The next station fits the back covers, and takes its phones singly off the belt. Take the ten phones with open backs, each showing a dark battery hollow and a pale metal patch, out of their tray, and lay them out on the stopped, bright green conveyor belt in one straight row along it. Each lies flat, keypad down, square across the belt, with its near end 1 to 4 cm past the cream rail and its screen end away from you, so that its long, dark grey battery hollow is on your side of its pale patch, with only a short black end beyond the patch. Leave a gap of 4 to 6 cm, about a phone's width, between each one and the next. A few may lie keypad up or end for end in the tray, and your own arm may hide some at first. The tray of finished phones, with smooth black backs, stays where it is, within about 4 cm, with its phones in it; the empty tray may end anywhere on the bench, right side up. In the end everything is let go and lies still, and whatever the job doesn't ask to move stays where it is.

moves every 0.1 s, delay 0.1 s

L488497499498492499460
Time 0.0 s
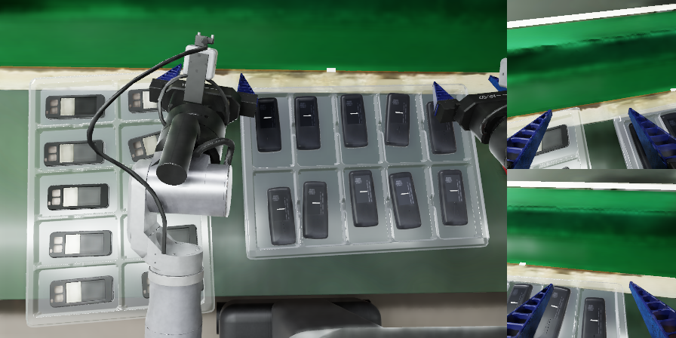C579 R605686324488559580599501514104e616649205 L494684325511556582599501486104e485650204

L475495498497485497460
L470496499498482496466e503501504
L468502499497482497485e497500505
L470506499496483497495
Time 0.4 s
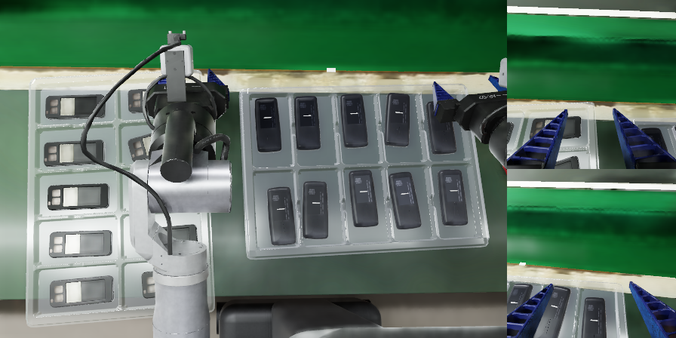C579 R605686324488559580599501514104e616649205 L482684324494560580599497510057e488651205

L469508499497482496500
L469509498497482496500e499500509
L469510497496482497500e491500511
L469510498496483498500
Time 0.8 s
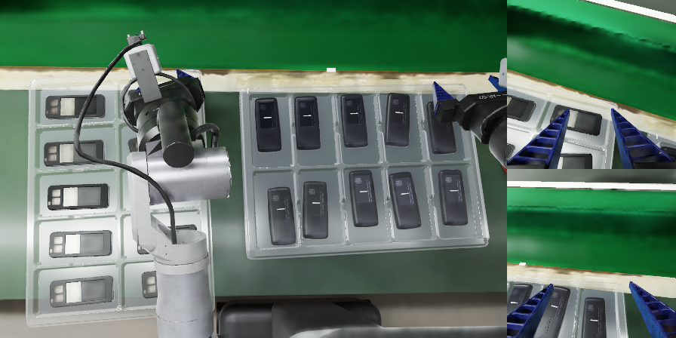C579 R605686324488559580599501514104e616649205 L470687323478564574594492534057e490651208

L471511499496483497500
L470512498496482496500
L471512498497482496500e487498517
L471513497497482497500e481496517
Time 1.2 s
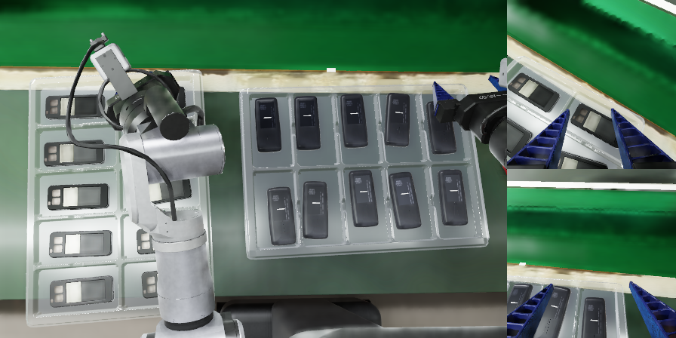C579 R605686324488559580599501514104e616649205 L458692322464569563581490557057e490651215

L469514498496483498500
L474514499496483497500
L474512498496482497500
L488508499498489497500e483494514
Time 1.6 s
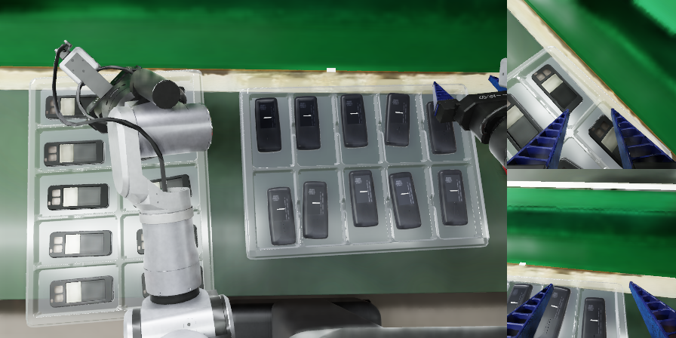C579 R605686324488559580599501514104e616649205 L445697320452574548563491577057e486650223

L491506499498489497500e480493514
L486508497496486498500
L492505501497491499500
L493504500498490498500
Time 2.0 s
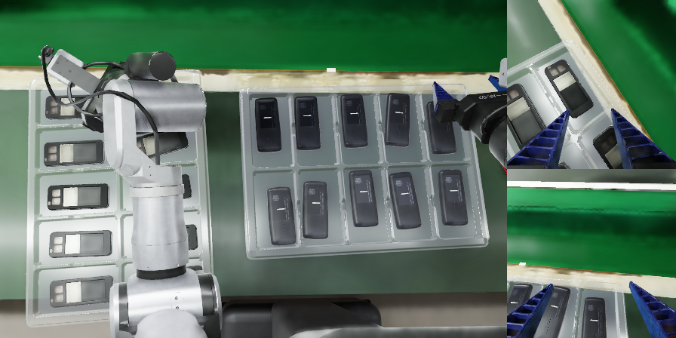C579 R605686324488559580599501514104e616649205 L441700319448577536548492587057e481647231

L491506498497484497500e491489523
L495504500498489498500e487490517
L495502501497491499500
L496506499496486497500
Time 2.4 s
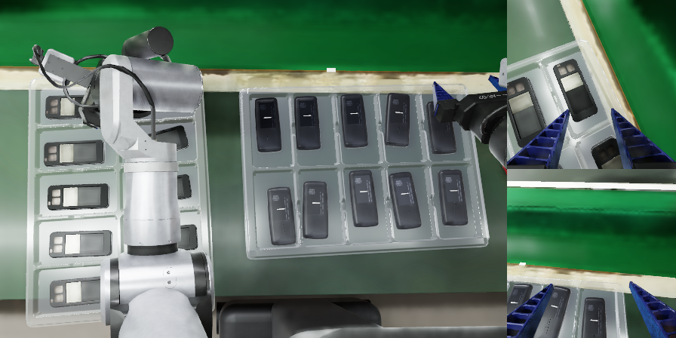C579 R605686324488559580599501514104e616649205 L438702319445580524532493594057e479644238

L496502501498490498500
L497503499498490498500
L495505498497485498500e497484524
L497502501498489498500e495486520
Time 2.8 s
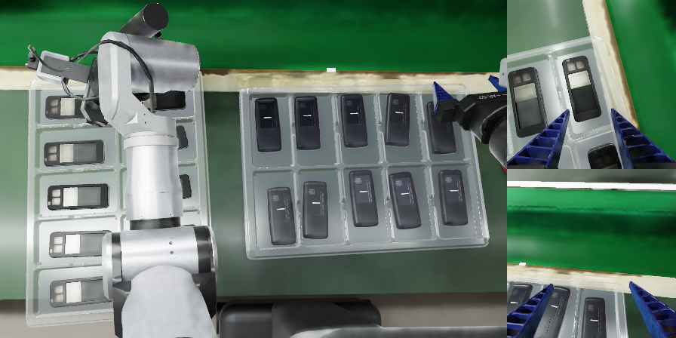C579 R605686324488559580599501514104e616649205 L436704318445583510511496599057e480639247

L497502500497490498500
L498506498497485497500
L498503500498489498500
L499501500499497500500
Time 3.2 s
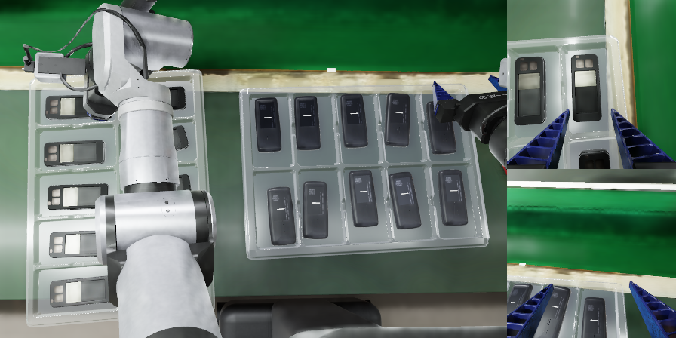C579 R605686324488559580599501514104e616649205 L436706318447585499497499600057e480633255

hold
hold
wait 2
L499505499
L499510498
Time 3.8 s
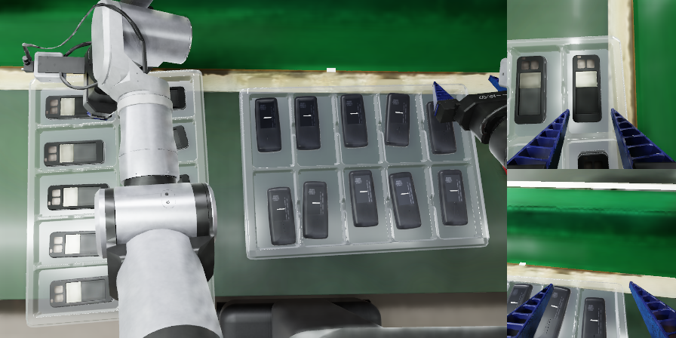C579 R605686324488559580599501514104e616649205 L435706318447585498496499600057e480632257

L499511497
L500510498499499499500
L501508500
L500506500
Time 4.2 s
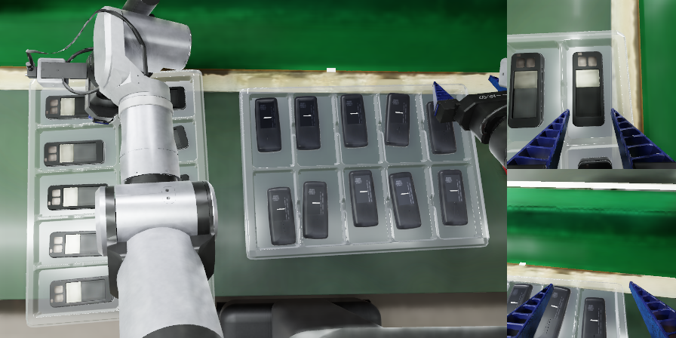C579 R605686324488559580599501514104e616649205 L435710318447585498495500600057e480631257

L499506499
L499507500
L500506501
L499502500
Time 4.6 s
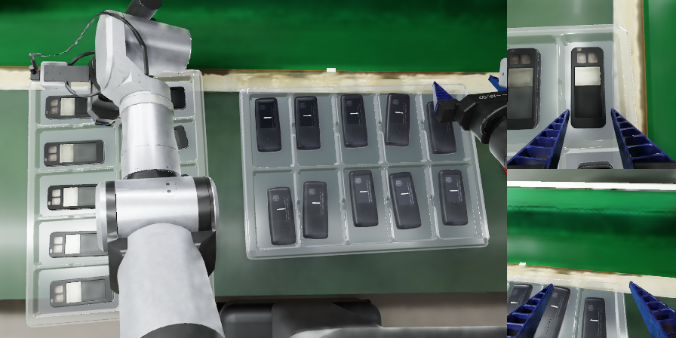C579 R605686324488559580599501514104e616649205 L435713318447585497495500600057e481630259

hold
hold
hold
L499500499500500500481
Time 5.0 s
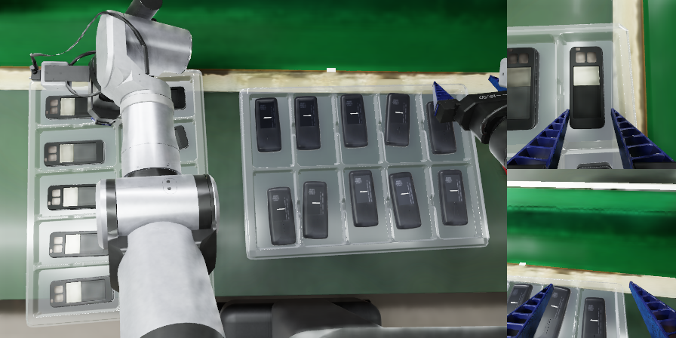C579 R605686324488559580599501514104e616649205 L435713318447585498495500600057e481630259

L500500499500500500481
L500500500500500500489
L501500501500500500492
L501500501500500500492
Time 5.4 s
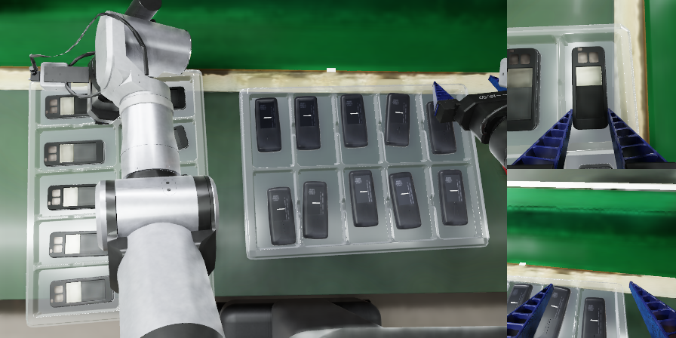C579 R605686324488559580599501514104e616649205 L435713317447585497495500600047e481630259

L500500501500500500492
L500477502
L501455502
L500467505
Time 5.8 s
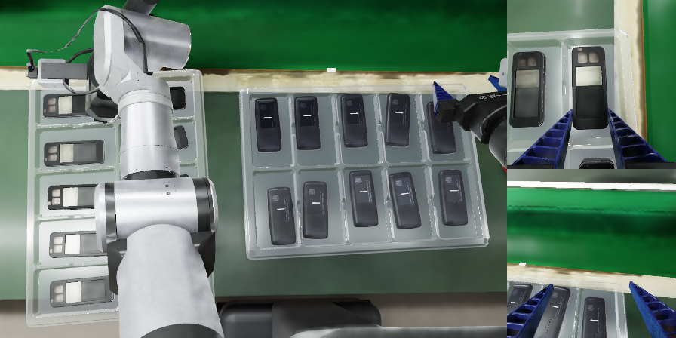C579 R605686324488559580599501514104e616649205 L435704317447585496495501600047e480631258

L499490502
L500501498
hold
hold
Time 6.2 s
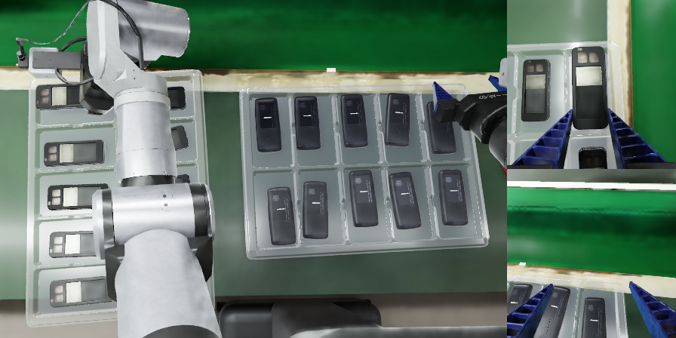C579 R605686324488559580599501514104e616649205 L435702318447585497495500600047e479632256

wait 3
L500497506500508501507
L500494511500516503500
L499494514501518504500
L499495515501518503500
L498496516500518503500
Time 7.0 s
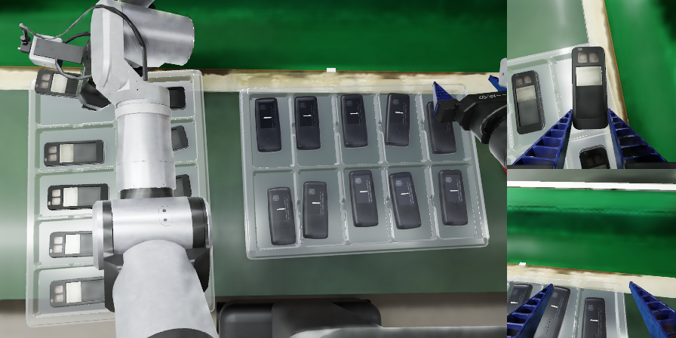C579 R605686324488559580599501514104e616649205 L435700323445583511520500598047e478635252

L498497515500518504500
L498498515500518504500
L498500515500518504500
L498501515501518503500
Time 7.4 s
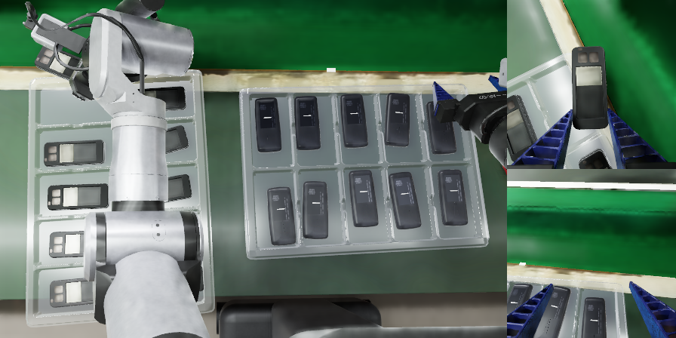C579 R605686324488559580599501514104e616649205 L435699330446580525545502589047e475636249

L499502514500518503500
L497503514500518504500
L498504515500518504500
L497506513500518503500
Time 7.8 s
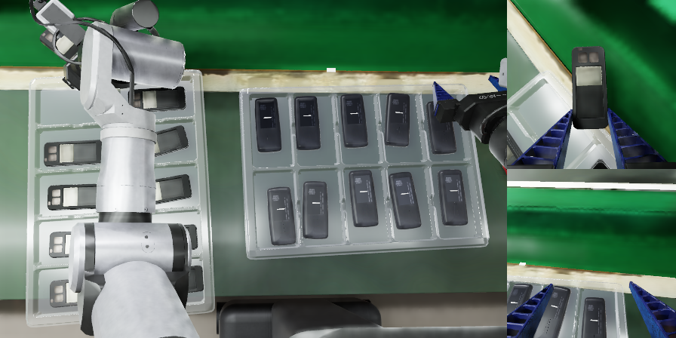C579 R605686324488559580599501514104e616649205 L434700336450578538564504576047e472637246

L498506513500518503500
L497507510500518504500
L498508510500518504500
L497509507500518504500
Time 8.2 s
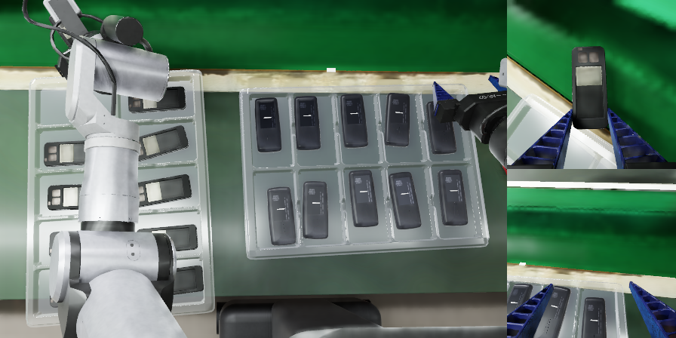C579 R605686324488559580599501514104e616649205 L434703341459576550582507556047e467636243

L497508507500518503500
L497508505499517503500
L497508505499517504500
L498508504500518504500
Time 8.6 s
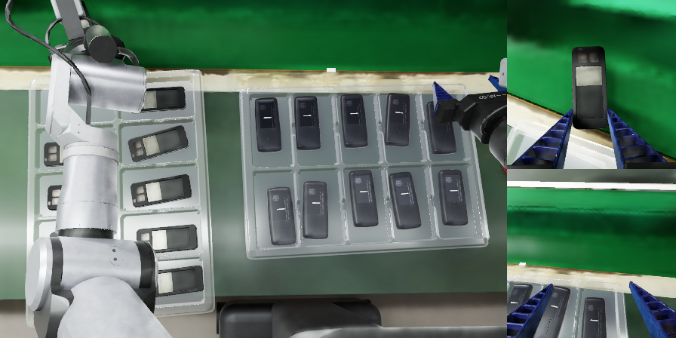C579 R605686324488559580599501514104e616649205 L434706345470574560594511533047e462635241

L497508502500518504500
L497507501499518504500
L497506502499517503500
L496507504500509502500
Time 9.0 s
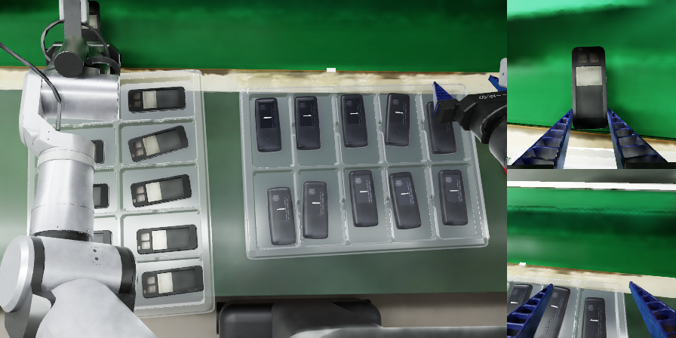C579 R605686324488559580599501514104e616649205 L434709346484574566599516506047e457631241

L495508505
L500509504
L501507504
L500507504
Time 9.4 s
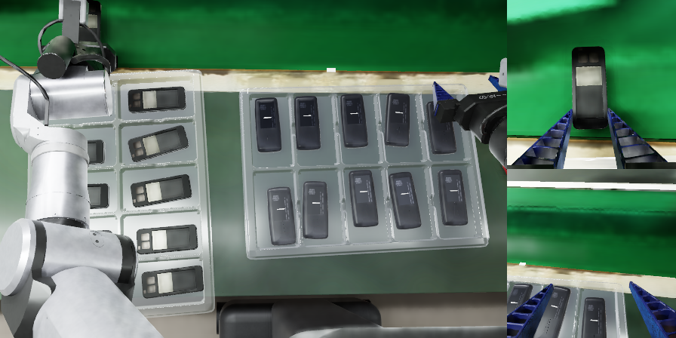C579 R605686324488559580599501514104e616649205 L432711348486573567598517501047e458629245

L500506504
L500506504
L500505502
L501503501
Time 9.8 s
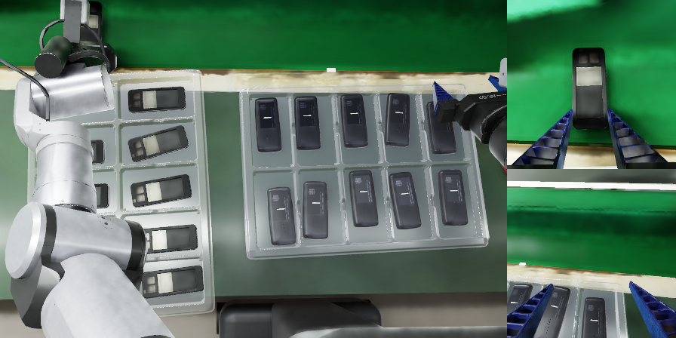C579 R605686324488559580599501514104e616649205 L432714349486573567598517501047e460628249

L501502500
hold
hold
hold
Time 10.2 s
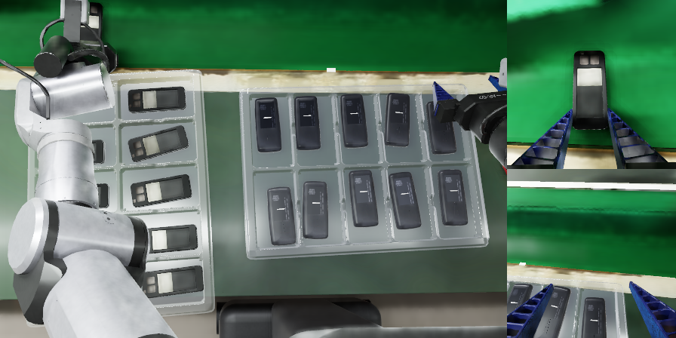C579 R605686324488559580599501514104e616649205 L432714350486573567598517502047e461628250

hold
R488494495500496500470 L501501500500501500514
R477488490501492500470 L501501500500501500510
R470490487501491500482e518496492 L500490500500500500505
R469495486501491499500e522495493 L500480500
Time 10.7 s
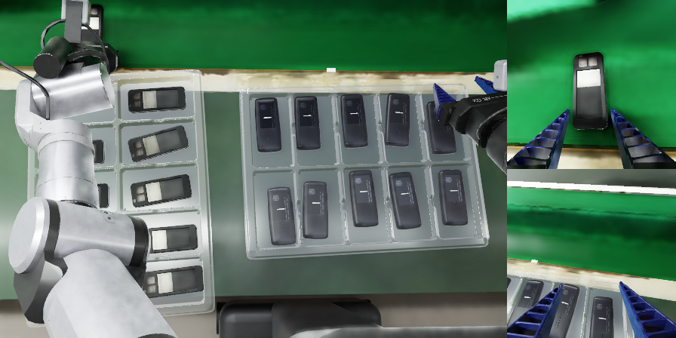C579 R599683322482558579598501521076e617649203 L432714349487573567599517501057e460628249

R466498486501490499500 L497477489499495498500
R467499486501491500500 L497481477497490494500
R467499486501491500500e512496496 L497487469495489493500
R467499486501491499500e515496498 L496489468496489493500
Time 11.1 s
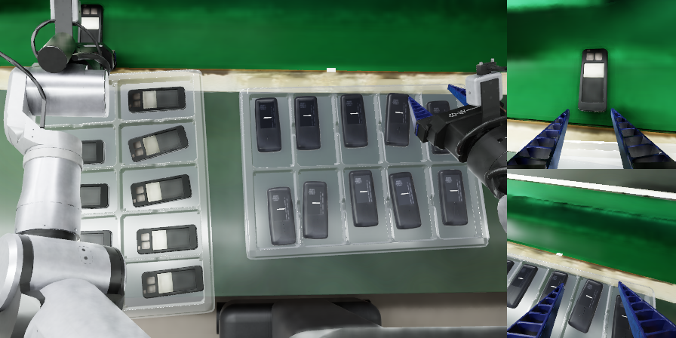C579 R586682316472557577594500533074e622648201 L432707342484577562599511511057e454629240

R467499486502490499500 L496492467496489493500
R466498486502490500500 L495494466495489494500
R467501485501491500500 L496493467495489494500
R467501486501491500500 L496494466495489493500
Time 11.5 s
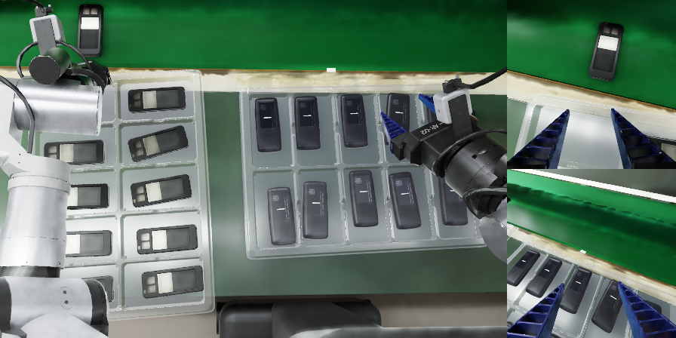C579 R573681310463556574589499546074e625647200 L431705328482583553596503528057e450630230

R467501486501491500500e505499504 L496495466496489493500
R467500486501491500500e506499506 L496495466496489493500
R466500486501490499500 L496496466495489493500
R467501486501490499500 L495496467495488493500
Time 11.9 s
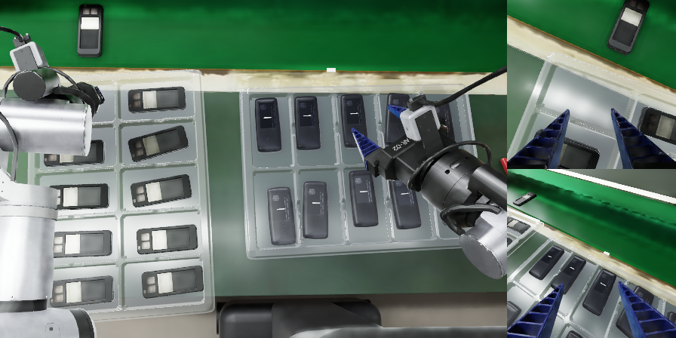C579 R559682304454555569582498557074e626647201 L430703314483588544589495545057e447630221

R468502487501491500500 L496497466495488493500
R469501487502491500500 L496497465495489493500
R473501489502491500500 L496497466495489493500
R477501491501491500500e508499515 L496497466496489493500
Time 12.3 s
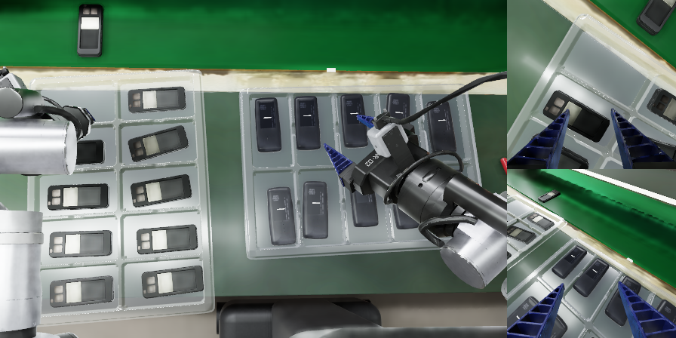C579 R547682299445554564574496567074e625647203 L429703299485593534579490561057e445630213

R482501493501491499500e512498518 L497497466496489493500
R485500494501490499500 L497498465495488493500
R488500495501490500500 L497499466495488492500e503502483
R491501497502491499500 L497500466495489492500
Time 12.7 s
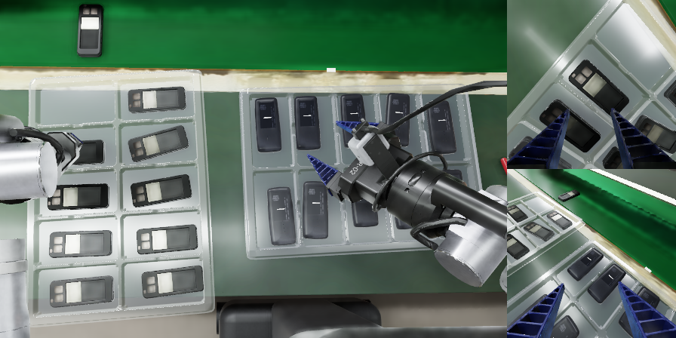C579 R539682295437554556564495576074e629647210 L428702285490596525565487575057e445629206

R492501497502491499500 L498500466495488493500
R492500496501491500500 L498500466496488493500
R493501497501491499500 L498500466496489492500
R492501497502491499500 L497501467495489492500
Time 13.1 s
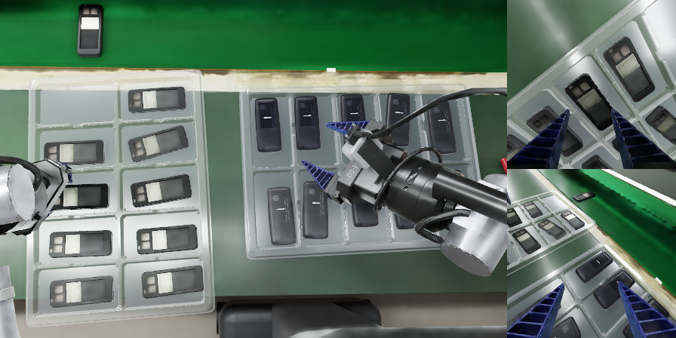C579 R536683293431553549554494584074e633645216 L427703271496598517550487586057e446629199

R495500499502495500500 L498501481497493496500
L498501485497493496500
L499501483497491494500
L499501487497493495500
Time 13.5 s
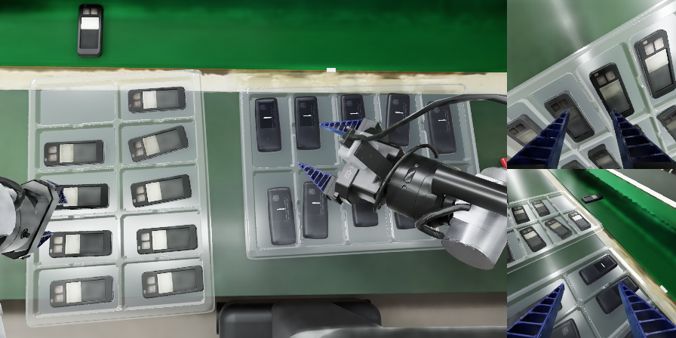C579 R534683293428552545549492587074e635644219 L427703262502599512537488592057e446629195

L500501490497493495500
L500501490497491493500
L498500493498493495500
L499500495497493495500e493493502
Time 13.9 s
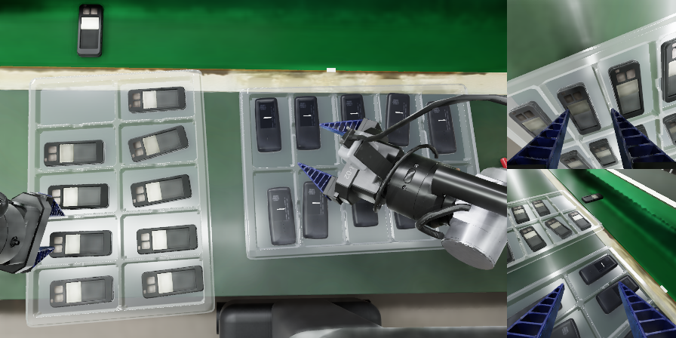C579 R534683293428552545549492587074e635644219 L427704256509599507524491597057e446628195

L500500495497491494500e491491504
L498501496498494496500
L499501496497494496500
L500501496497492495500
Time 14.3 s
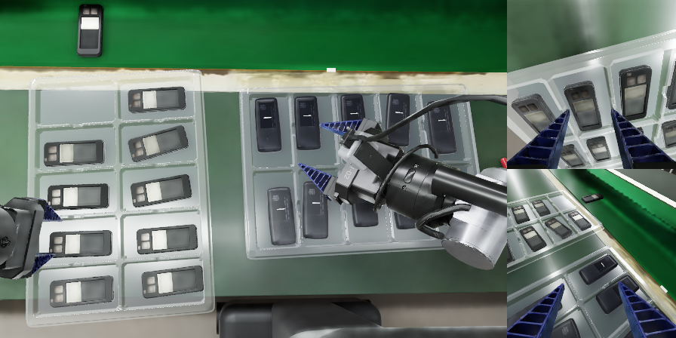C579 R534683293428552545549492587074e635644219 L426705254514599504513494599057e444626196

L500500497498493495500
L500501498498492495500e493493505
L500503498497491494500e492492507
L499503496497494496500
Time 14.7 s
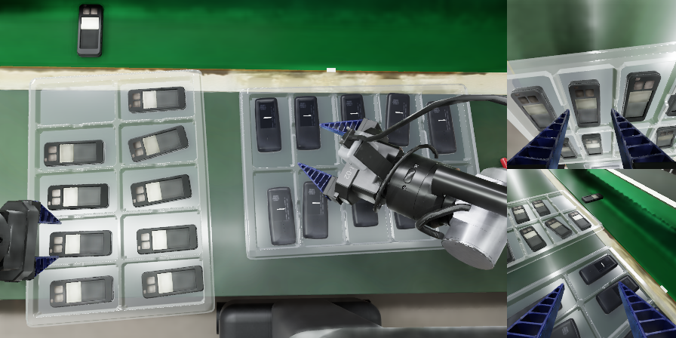C579 R534683293428552545549492587074e635644219 L427705253521598502500498600057e443625198

L500501500499498498500
L500499503
L500498502
L500498502
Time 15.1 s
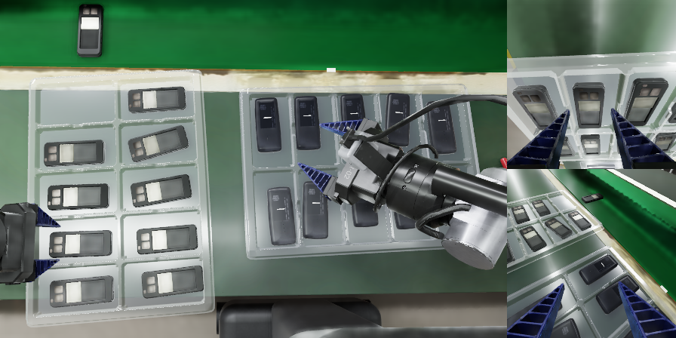C579 R534683293428552545549492587074e635644219 L426706252524597501495500600057e442625199

L500498502
hold
hold
hold
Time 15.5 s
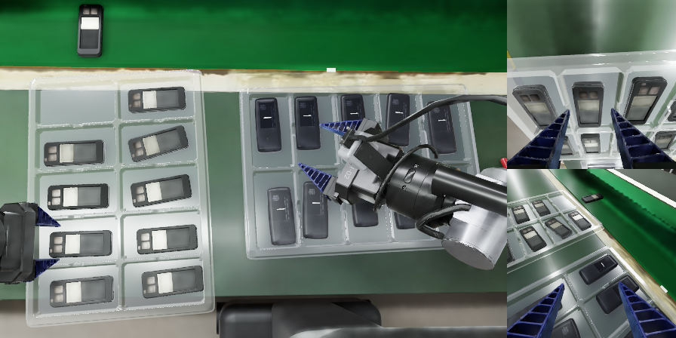C579 R534683293428552545549492587074e635644219 L427706252524597501496500600057e442625199

L500504500
L500509500
L501510500
L502509500
L501509500
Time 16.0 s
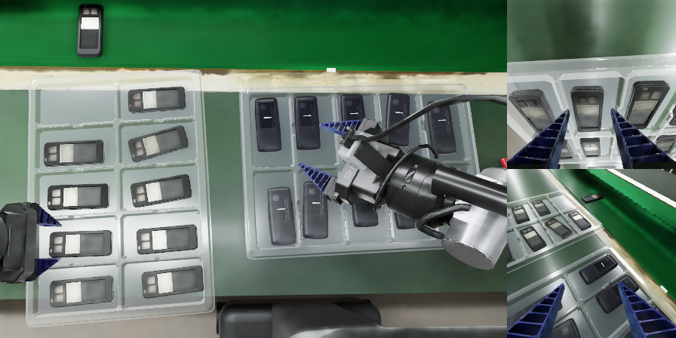C579 R534683293428552545549492587074e635644219 L426709252524597501496500600057e442625200

L501509499
L501509499e498499502
L501508500e498498503
L500507498
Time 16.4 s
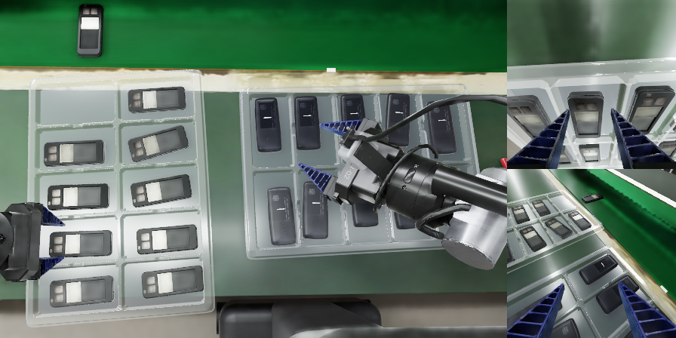C579 R534683293428552545549492587074e635644219 L427712252524597502496499600057e442626201

L500506499
L500505499
L500505498
L501503498
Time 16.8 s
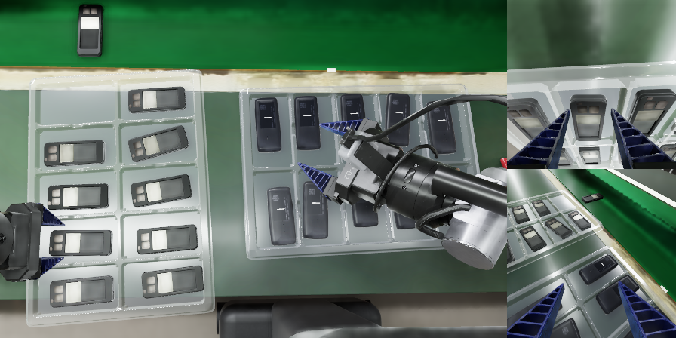C579 R534683293428552545549492587074e635644219 L426713252524597501496499600057e442625201

hold
hold
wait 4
L500500500500501500481
L500500500500501500481
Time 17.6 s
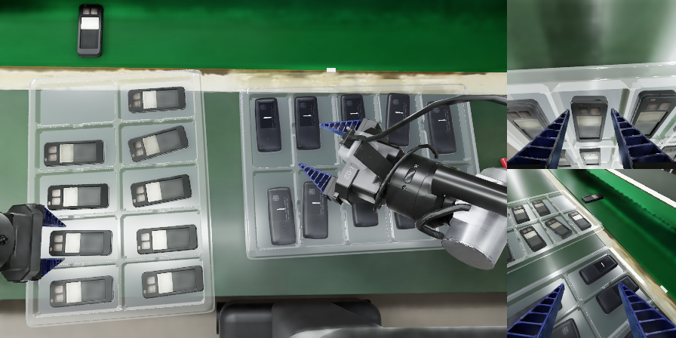C579 R534683293428552545549492587074e635644219 L427713252524597501496500600053e442626201

L500500501500500500489
L500499501500500500491
L500499501500500500492
L500499501500500500492
L499477502
L498455502
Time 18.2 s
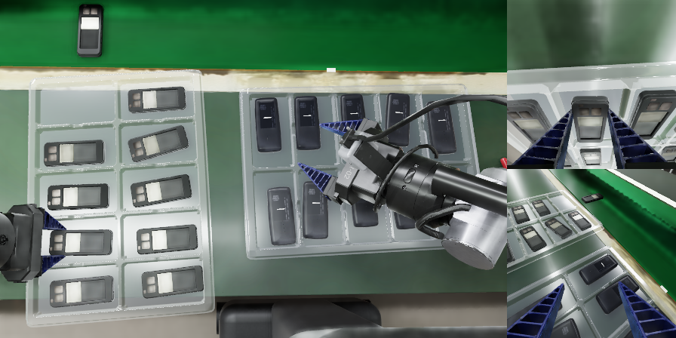C579 R534683293428552545549492587074e635644219 L427712252524597501496500600047e442625201

L495467502
L498490500
hold
hold
